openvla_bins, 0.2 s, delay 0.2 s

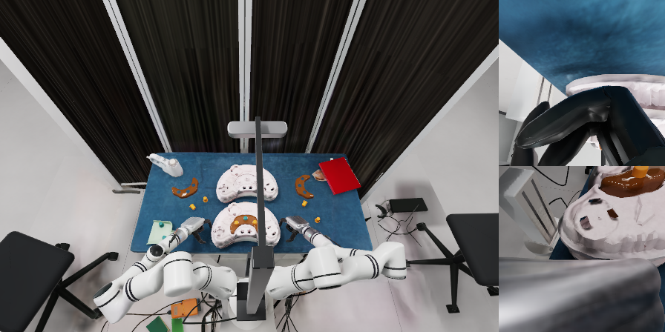R 170 328 1263, -65 62 43, -32 -74 59, 74, tips -19 82 133, -29 142 144, -35 81 101, -52 80 94, -58 82 63. L -206 334 1254, 63 62 46, 29 -74 60, 72, tips 12 79 137, 23 137 149, 29 81 93, 42 77 76, 60 72 74. Camera 1278, 2 -56 -83

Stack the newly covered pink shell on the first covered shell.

131 127 130 129 130 129 201 128 128 128 128 128 128 128 128 128 128 128 128 128 128 128 125 126 130 128 127 128 205 128 128 128 128 128 128 128 128 128 128 128 128 128 128 128
